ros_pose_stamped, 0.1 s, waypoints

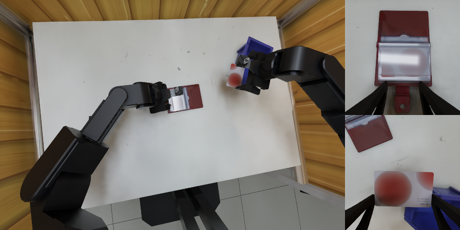R 452 -192 136, 14 19 -97, 95 -32 7, 84. L 411 76 38, 2 -56 -83, -100 -6 2, 47. Camera 320 148 612, 4 -15 -99, -12 -98 14
right_pose: {position: {x: 0.4515, y: -0.1923, z: 0.1359}, orientation: {x: -0.804, y: -0.583, z: -0.115, w: 0.037}}
right_gripper: {position: 0.0844}
left_pose: {position: {x: 0.4109, y: 0.0758, z: 0.0376}, orientation: {x: 0.697, y: -0.654, z: 0.209, w: 0.207}}
left_gripper: {position: 0.0475}

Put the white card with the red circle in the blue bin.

right_pose: {position: {x: 0.4823, y: -0.2461, z: 0.1326}, orientation: {x: -0.824, y: -0.559, z: -0.093, w: 0.004}}
right_gripper: {position: 0.0786}
left_pose: {position: {x: 0.4096, y: 0.0726, z: 0.0434}, orientation: {x: 0.709, y: -0.675, z: 0.146, w: 0.141}}
left_gripper: {position: 0.0468}
